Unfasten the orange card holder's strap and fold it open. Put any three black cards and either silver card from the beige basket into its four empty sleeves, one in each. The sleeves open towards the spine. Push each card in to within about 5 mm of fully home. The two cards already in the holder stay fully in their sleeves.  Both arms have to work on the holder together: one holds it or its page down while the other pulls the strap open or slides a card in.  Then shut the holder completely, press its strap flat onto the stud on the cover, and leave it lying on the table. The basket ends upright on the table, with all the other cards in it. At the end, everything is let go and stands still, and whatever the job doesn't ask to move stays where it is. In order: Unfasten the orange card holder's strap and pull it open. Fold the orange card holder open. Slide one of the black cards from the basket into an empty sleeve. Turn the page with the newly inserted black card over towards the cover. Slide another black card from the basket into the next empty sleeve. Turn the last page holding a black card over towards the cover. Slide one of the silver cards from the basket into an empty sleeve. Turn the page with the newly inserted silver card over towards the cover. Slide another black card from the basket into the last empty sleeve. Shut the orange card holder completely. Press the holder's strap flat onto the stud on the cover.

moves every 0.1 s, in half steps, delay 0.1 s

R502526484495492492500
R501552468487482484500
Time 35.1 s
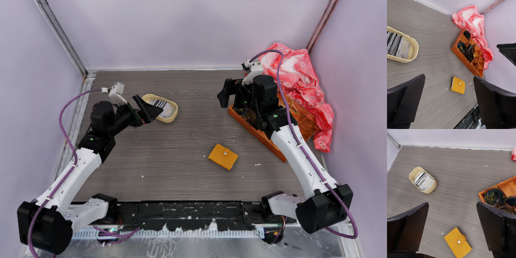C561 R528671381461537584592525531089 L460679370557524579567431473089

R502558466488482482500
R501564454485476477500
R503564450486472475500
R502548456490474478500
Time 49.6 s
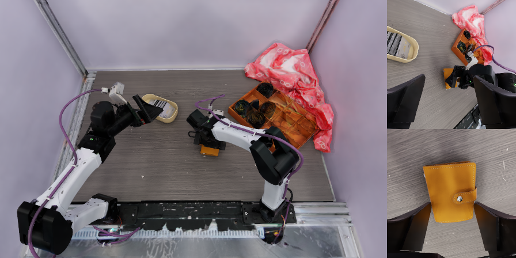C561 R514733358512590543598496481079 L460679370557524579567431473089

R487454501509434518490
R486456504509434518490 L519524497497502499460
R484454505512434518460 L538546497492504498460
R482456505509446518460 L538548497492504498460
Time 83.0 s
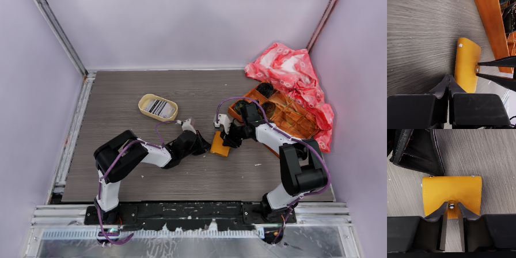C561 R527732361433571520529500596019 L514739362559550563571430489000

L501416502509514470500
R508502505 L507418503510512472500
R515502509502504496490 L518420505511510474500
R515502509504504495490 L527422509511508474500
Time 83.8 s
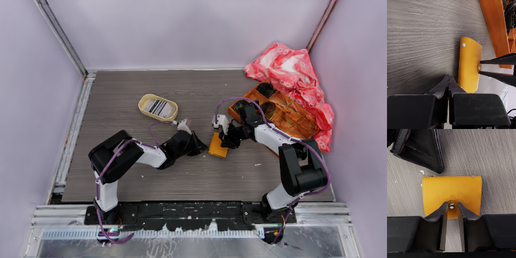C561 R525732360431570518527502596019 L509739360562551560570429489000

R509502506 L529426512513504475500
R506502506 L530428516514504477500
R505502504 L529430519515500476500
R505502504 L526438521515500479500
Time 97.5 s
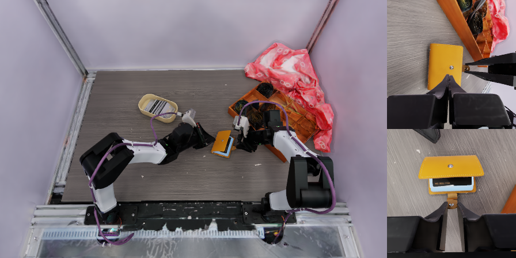C561 R541728356428564527537501593019 L517722362569541560561423482000

L496512498
L496512498
L496512498
L496512498
L496512498
R507508500500500500508 L470498498498500504508
R512516497 L444484498
R516526495 L418474498
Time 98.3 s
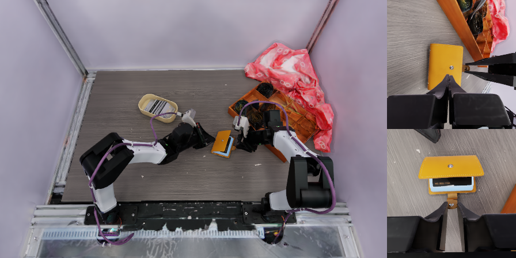C561 R541728356429564527536500593019 L515723362568543560562424484000

R519534492 L405454497
R520544490 L410448497503506498500
R515548490 L411464491503510501500
R512546490494500499518 L409488488499510503500
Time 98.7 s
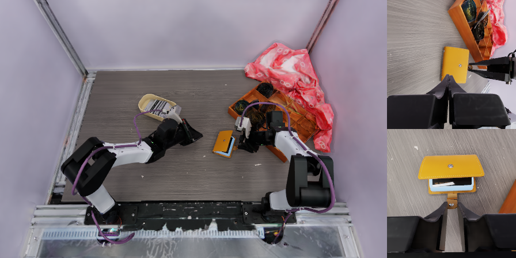C561 R543729356427562528536500593020 L500716365566541563562423486000

R512546490495500496518 L411502484499512506500
R511540491494500494514 L438504481498512504500
R508524495 L449498481499514503500
R508520497 L458496480501514502500
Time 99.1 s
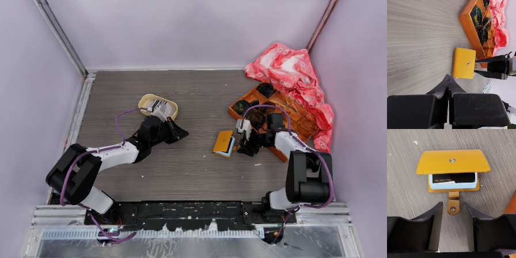C561 R543732356427563527535501594037 L488716366565543563563423487000

R507520496 L456498481501512502500
R507518496 L458496482501510502500
R506514494 L475496483501510502500
R502498499 L490496480501510502500
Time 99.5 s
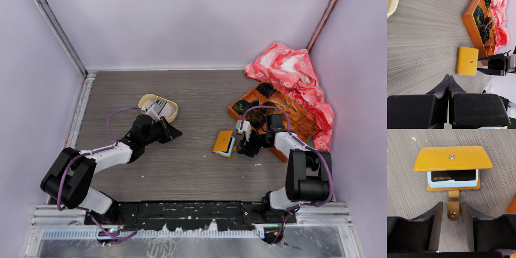C561 R544735355428564526536502593037 L482716366565543562563423487000

R496488500 L497498481500510500500
R494480502 L497498481500508500500
R492474503 L498498482500508500500
R491468504 L496498483501508502500
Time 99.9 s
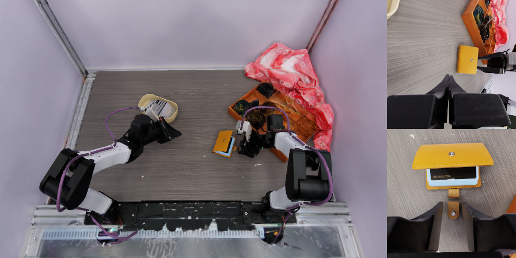C561 R544735355429565526536502593037 L481717365567543561563423486000

R489462505 L497496488503506501500
R489460509 L497498492
R489464509 L500502496
R490470507
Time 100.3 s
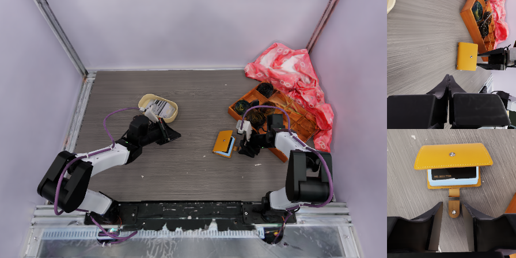C561 R545733355429565527536502593037 L481716363568543559562424484000

R489474505
R489474505
R490474507
R490476507
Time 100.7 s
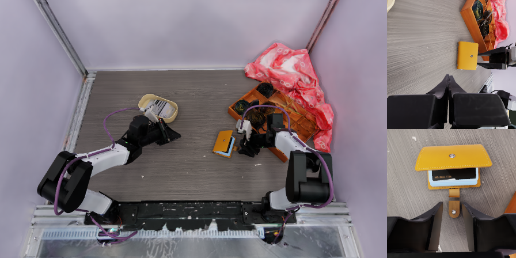C561 R544732355429565526536502593037 L481716363568543559562424484000

R493484504
R497494499
hold
hold
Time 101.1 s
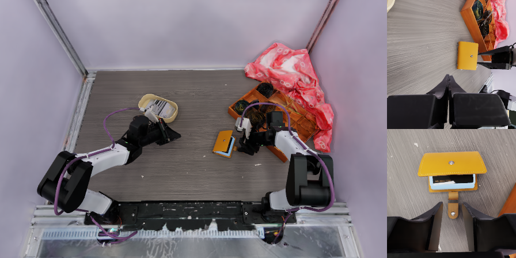C561 R543730355429565527536502593037 L481716363568543559562424484000

hold
hold
hold
R480496513501502502463 L501500502500500500490
R458494523501502502463
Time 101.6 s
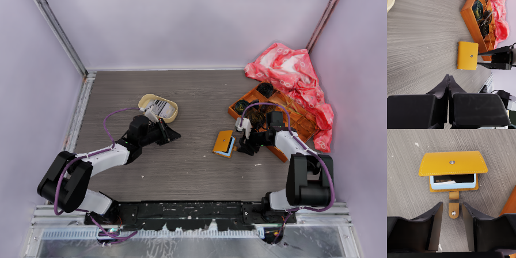C561 R543730355429565526536502593024 L481716363568543559562424484000

R437492531503502501476
R432494539
R435494542503508498500
R438496545502510499500
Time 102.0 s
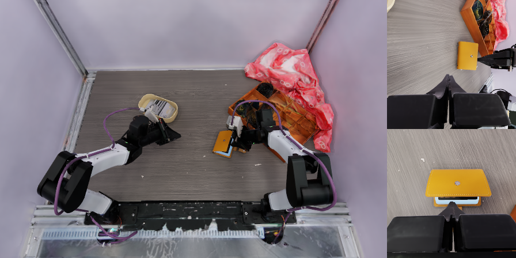C561 R532728358427564525534502594000 L481716363568543559562424484000

R437492546502510499500
R435490547502510499500
R434492545502510499500
R434494545503510498500
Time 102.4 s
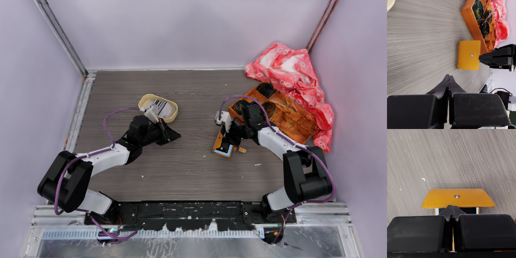C561 R521726362428565525534503594000 L481716363568543559563424484000

R435500542503512498500
R434504545503512498500
R434512545504510500500
R433518548504510500500
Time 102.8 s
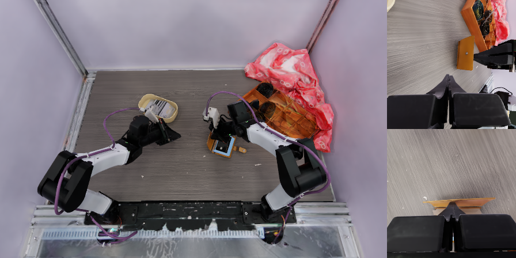C561 R511726365429566525536503593000 L481716363568543559563424484000

R481504529507510503500
R528486513508508505500
R552474502509508506500
R574474490509506506500
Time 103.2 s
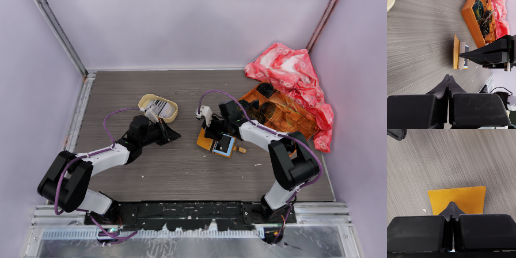C561 R509726368429565528539503592000 L481716363568543559563424484000

R582482473507500507500
R573498465503496505500
R576506460502494506500 L524500504500502512540
R575510458502492506500 L548506507500504522540
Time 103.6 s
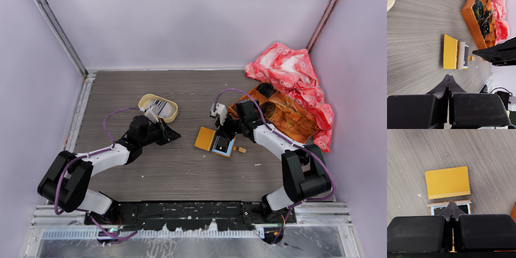C561 R521722366429562533543501590000 L481716364568543559563424484006

R568512458502492506500 L553510508500504526540
R573512458503492508500 L555524500498504534530
R572512453503488508500 L545540499497500543525
R566514455503490508500 L537542498494500542515
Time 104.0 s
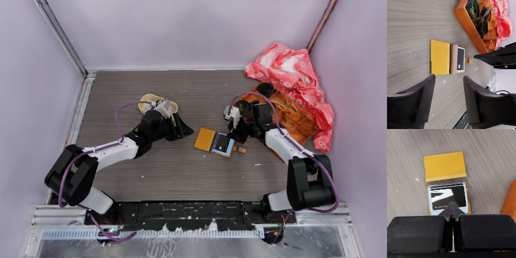C561 R533722363427559534543501590000 L493714366566548558569431478065

R567522452503490508500 L540540500495500544500
R563530447501488509500 L538542499494500547500
R556530450501488509500 L532540498495500544500
R558534450502488511500 L534540494496502545500
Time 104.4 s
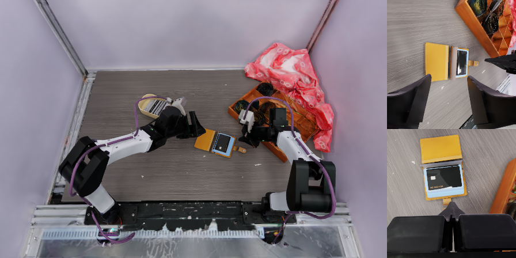C561 R546723360427558536544500590000 L504716368560557556578442476066

R556540447500486512500 L532542494496502548500
R550542448499488513500 L527540494496500545500
R527532457498490511500 L536542493497502550500
R499514469501488509500 L538550489495502555500
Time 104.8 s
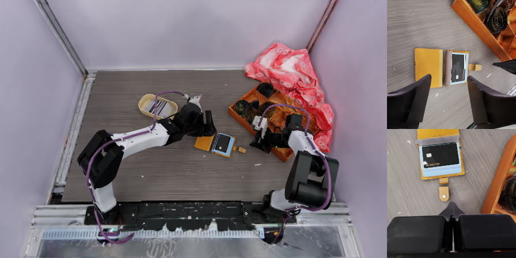C561 R556728355425556535543501590000 L513718369552565555585455473066

R487504480503490508500 L538556489497504557500
R487504484501494509500 L530564483497504557500
R489504486499496510500 L507566478496502553500
R489504486498496508500 L484552482495498544500
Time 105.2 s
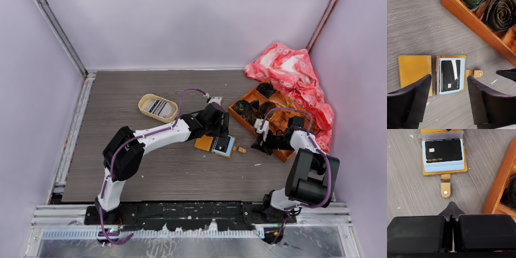C561 R556727354424555534540498592000 L525724369541573554591471469066

R490506488497498509500 L480542484496498538500
R492508488494500506500 L480534487498498534500
R496510491495500503500 L490530488501500531500
R500508493 L490532485500502529500
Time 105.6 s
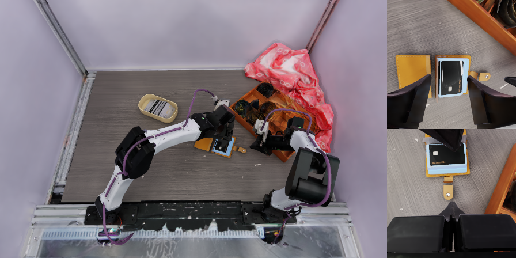C561 R554728353422553533539500592000 L527727369533577554593481470066

R501504497 L486534483497502528500
L486530485499500527500
L485526488497500525500
L486526485499500524500
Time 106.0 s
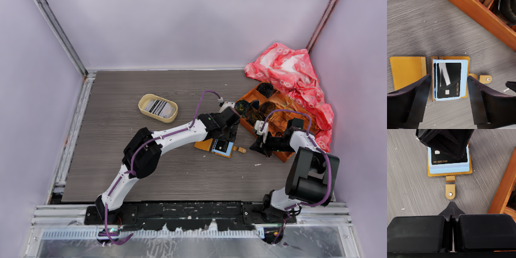C561 R554728353421553532539501592000 L529730369529579553594486468066

L483522485498500523500
L477520484499500520500
L474516486498500518500
L474512489499500517500
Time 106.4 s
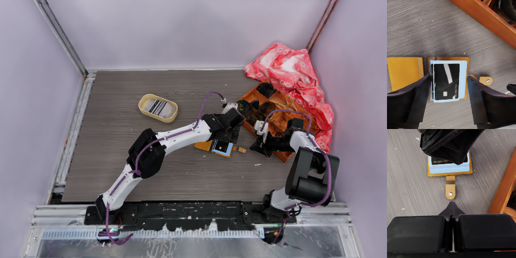C561 R554728353421553532539501592000 L530731368527580553594489468066

L476512489500498514500
L476510489500498514500
L482510490499500513500
L485508491499500510500
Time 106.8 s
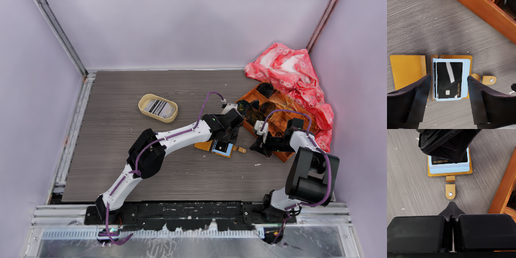C561 R554728353421553532539501592000 L528732367524581553595493468066

L492506495
L497504499
hold
hold
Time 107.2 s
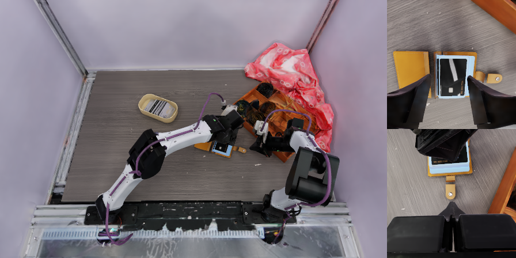C561 R554728353421553532539501592000 L527733367521582553595496468066

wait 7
L506506498
L509514499
L509514499
L511516498
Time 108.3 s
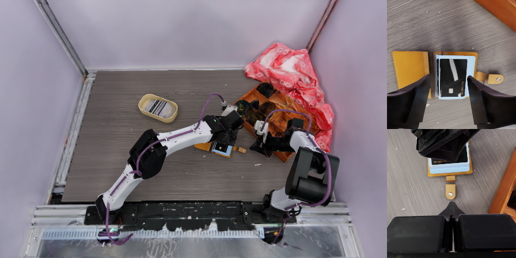C561 R554728353421553532539501592000 L527734366520583552595497468066

L513514499
L514512500
L512512500
L507512500
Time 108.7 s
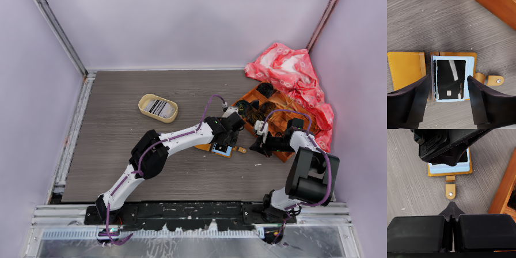C561 R554728353422553532539501592000 L528736366521582553594497467066

L506510501
L503512501
L503514501
L503518501
L503520501
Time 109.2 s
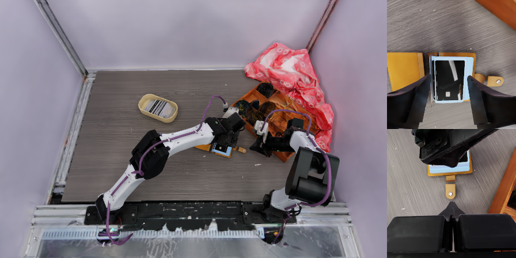C561 R554728353422553532539501592000 L529736366521582553594497467066

L503524501
L499520498
L499518498
L499518498
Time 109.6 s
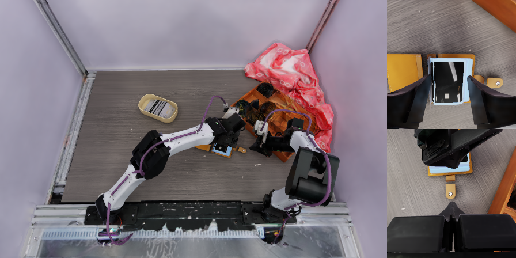C561 R554728353422553532539501592000 L529737366522582553594496467066

L499518498
L499518498
L498518497
L499518498
L496514498
L495512496
L494508494
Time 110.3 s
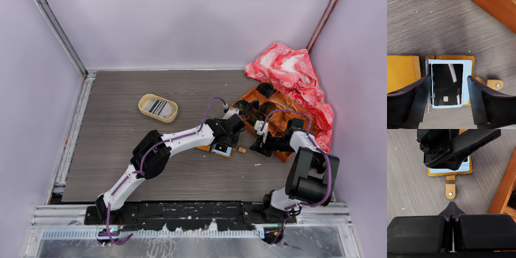C561 R554728353422553532539501592000 L530738367523581554594495467066

L492508495
L493506497
L495506496
L493508497
L495506496
L495508496
L495506496
L495506496
L493506497
R501498502501500502507 L495506496497500502495
L495506496497500502495
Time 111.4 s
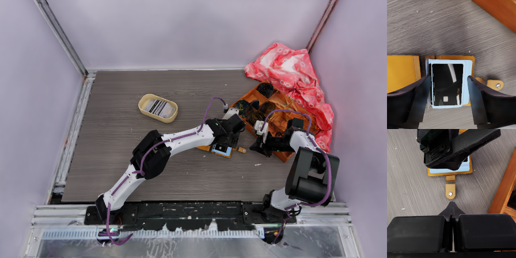C561 R554728353422553532539501592000 L530738367522581554595495468065

L493506497497502502494
L492506498498502504494
L492506498498502504495
L492506498498502504494
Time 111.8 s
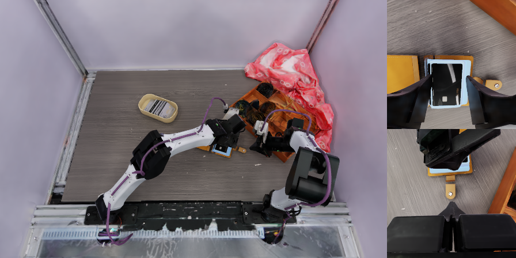C561 R554728353422553532539501592000 L530738366523581554595494468060

L489506498498502504494
L489506498499502506495
L491506497499502506495
L492506495499502506507
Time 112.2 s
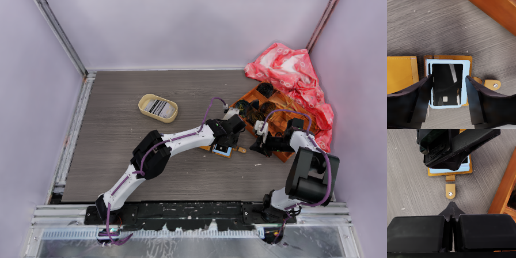C561 R554728353422553532539501592000 L531738366524581554595494468059

L491506497
L492500498495502489500
L492496498491500475500
L493488497487500458500
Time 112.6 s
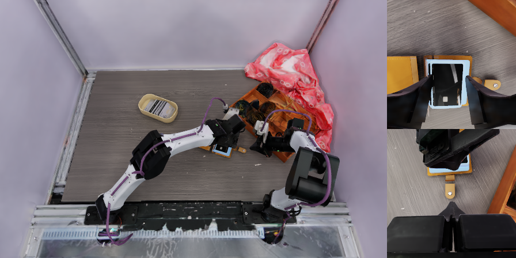C561 R554728353422553532539501592000 L531738366527580554594490467059

L493482500483500452500
R479504504 L490484499479498449500
R459508507 L493482497476498449500
R444512510 L493484497477498450500
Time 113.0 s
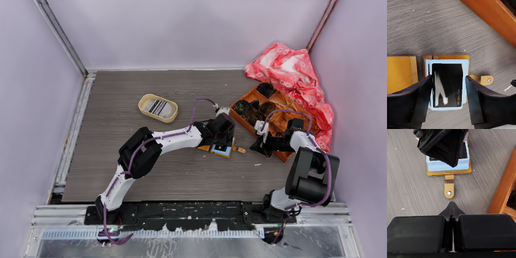C561 R553729353421553533539501592000 L530736366546574549589467468059

R439512506 L496484498479498454500
R454508511 L496486498482498462500
R474506512500506496500 L500488496485498474500
R482508509500508496500 L500490496486500478500
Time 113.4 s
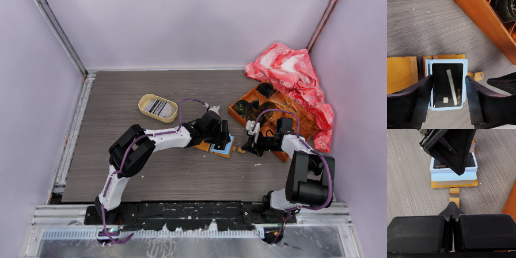C561 R545730354419551531537502593000 L529735367559567545581448471058

R485510507498506494500 L500490496487498480500
R482512502498506494500 L498492497487498480500
R483512504498504494500 L498492497490498480500
R483512504497506492500 L498492497490498480500
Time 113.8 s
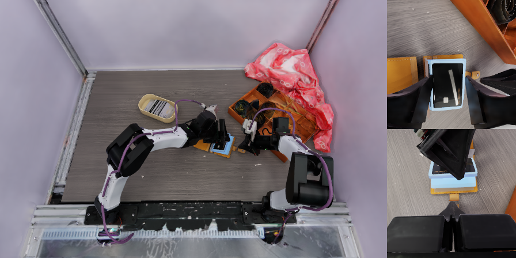C561 R542730355419550531537503593000 L528734367564563544576441472058

R485512503499506491500 L498492497488498482500
R487512501499506491500 L498492497489498483500
R494512502500506493500 L500494496491498489500
R499508503500506493500 L500496496491498494500
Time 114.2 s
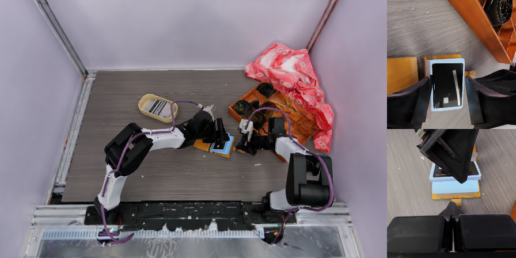C561 R539730355420551531538503593000 L528734367569559543572436474058

R503508501500504493500 L500496496492498495500
R502510499500504493500 L498498494492498498500
R502510499500504493500 L498496494492498498500
R503510498500504493500 L498498494492498498500
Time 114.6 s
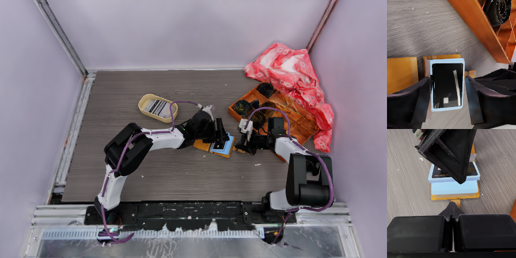C561 R539731356420551532538503592000 L528734367569559543572435474058

R503508498500502493500 L498498494492498498500
L498498494492498498500
L498496494492498498500
L498496494492498498500
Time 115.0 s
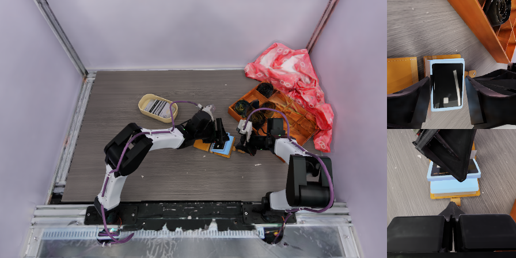C561 R540732356422553532539502592000 L528734367569559543572435474058

L498498494492498498500
L498496494492498498500
L498496494492498498500
R481498503 L495496496489498486500
R465498508 L493494497485498474500
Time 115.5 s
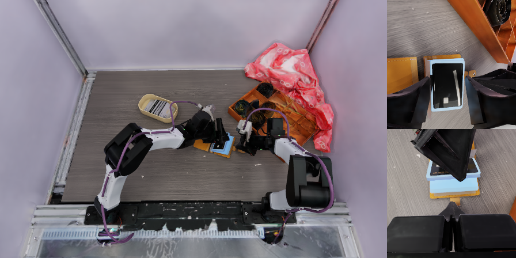C561 R540732356422554532539502592000 L528734367569559542571435474058

R451498513501502502500 L491492497483496463500
R450498518 L492490498481496460500
R453498523500508500500 L492492498481496460500
R454496528500510500500 L492492498481498460500
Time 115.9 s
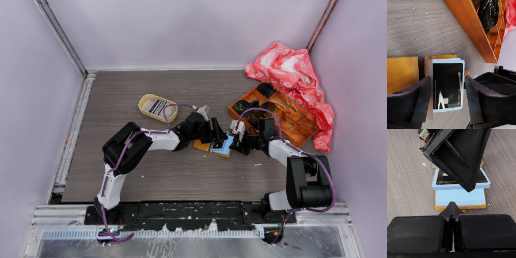C561 R531732356421553530537502593000 L527732367578547542559422480058

R470498524500510500500 L497494499486500471517
R487502520500510500500 L502496499490500480517
R501506516500508500500 L502498499492502491514
R503508512 L499510498492500498500
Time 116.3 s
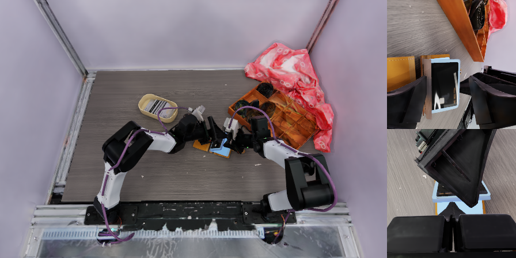C561 R527730358422553533540501592000 L527730367583539540548414482073

R503508508 L498512501493500500500
R503510505 L497512499493500500500
R502508503 L497512499494500502500
R502506503 L484498494
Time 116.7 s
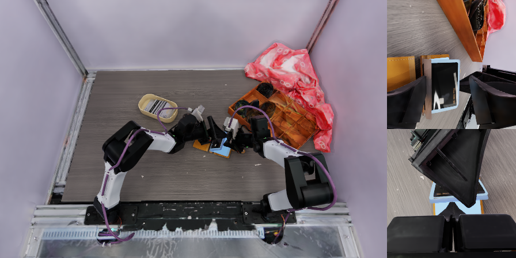C561 R527731359422553534540501591000 L527730367584538539547413484073

L470482486
R487494513 L455468479
R471488526 L446452475
R457482533 L443430494505502508500
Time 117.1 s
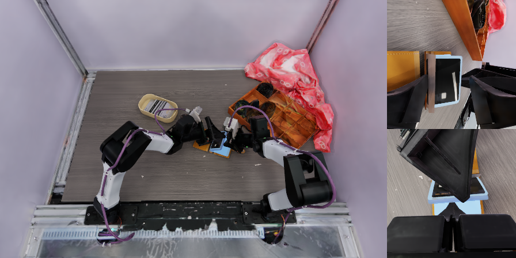C561 R526733359423554533541503591000 L521730365582541539549414487074

R450472540 L447412513511504517500
R455466541507502503500 L455402527517506515500
R457468537507502503500 L452400543521508515495
R458474534506502501500 L452400558528510510495
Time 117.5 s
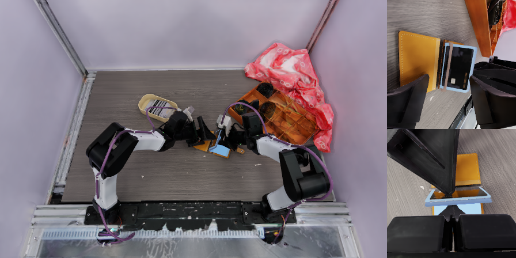C561 R520731362423555532540503592000 L510731365574556537562422493074

R454474535506502501500 L448396567534512509494
R452476536506502501500 L447394573538514507494
R452478536507502503500 L449390571539516505495
R452478536508502502500 L451390575541516504494
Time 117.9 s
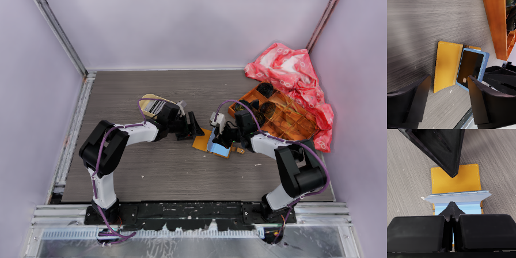C561 R514731364423555531540504592000 L497733373566566536573432491065

R466478532508502502500 L476388559538516497494
R484470527508502502500 L477390560539516498494
R502460522508504502500 L473392565540516500494
R512456518508502502500 L460390578543516503494
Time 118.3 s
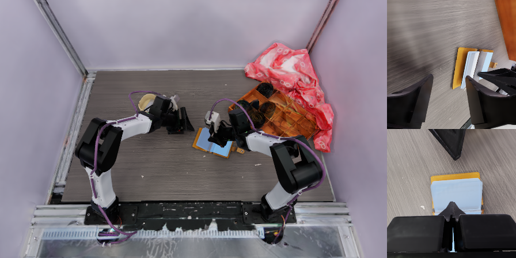C561 R510732365423556531540504592000 L488733377561571535578439486058

R510456515507502503500 L473392572541512497494
R515448516509502503500 L470400572540512500494
R519444514509500503500 L468410568538514504494
R522442512509498503500 L459410579540514507494
